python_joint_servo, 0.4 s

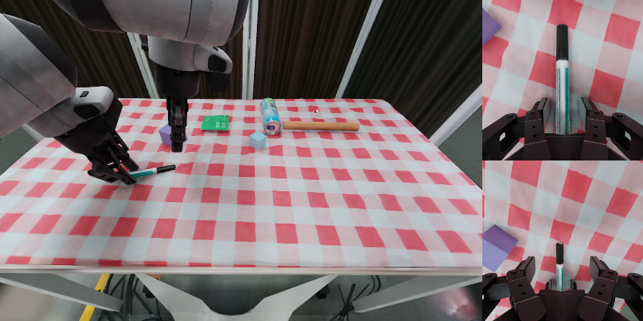R joints 22 18 16 -127 16 148 53, 432 125 110, -7 23 -97, -96 -28 0, 64. L joints -11 12 10 -152 -58 159 84, 400 251 26, 7 -27 -96, -96 -28 1, 39. Camera 105 -19 369, 70 0 -71, 1 -100 1
right.servo_j([0.389, 0.311, 0.274, -2.214, 0.272, 2.586, 0.929])
right.gripper.move(0.064)
left.servo_j([-0.183, 0.209, 0.173, -2.656, -1.014, 2.777, 1.460])
left.gripper.move(0.039)

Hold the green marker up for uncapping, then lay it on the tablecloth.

right.servo_j([0.390, 0.310, 0.274, -2.215, 0.272, 2.586, 0.929])
left.servo_j([-0.180, 0.221, 0.162, -2.647, -1.035, 2.784, 1.472])
left.gripper.move(0.000)
